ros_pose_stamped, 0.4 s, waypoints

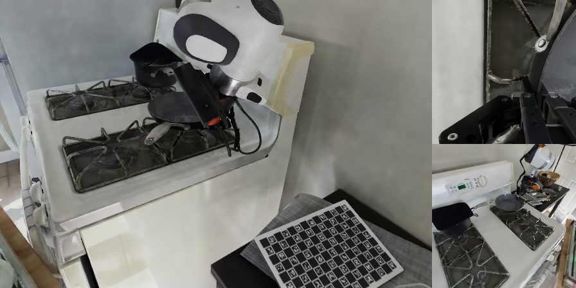R 539 -41 109, 12 51 -85, 21 83 53, 8. Camera 67 -468 447, 66 53 -53, 65 -76 3
pose: {position: {x: 0.5395, y: -0.0411, z: 0.1089}, orientation: {x: 0.116, y: 0.955, z: 0.271, w: 0.031}}
gripper: {position: 0.0081}

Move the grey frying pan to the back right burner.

pose: {position: {x: 0.5451, y: -0.0425, z: 0.0972}, orientation: {x: 0.132, y: 0.952, z: 0.275, w: 0.038}}
gripper: {position: 0.0000}
